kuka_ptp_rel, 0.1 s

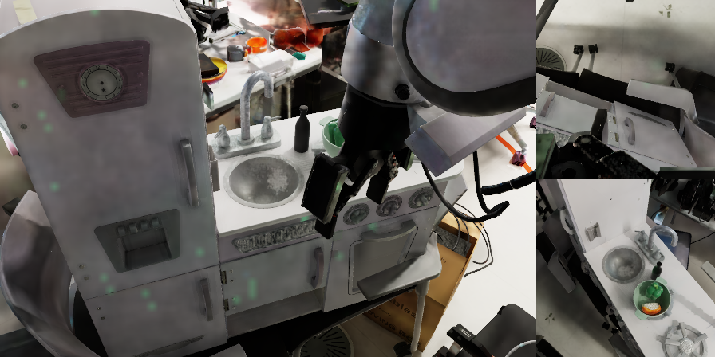R joints 6 -17 6 -127 8 111 2, 453 121 349, 2 12 -99, -11 99 11, 88. Camera 213 417 737, 59 -45 -67, -60 -80 0

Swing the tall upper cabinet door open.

PTP_REL {A1 -0.09, A2 0.85, A3 0.70, A4 -0.55, A5 -0.96, A6 3.77, A7 1.40}
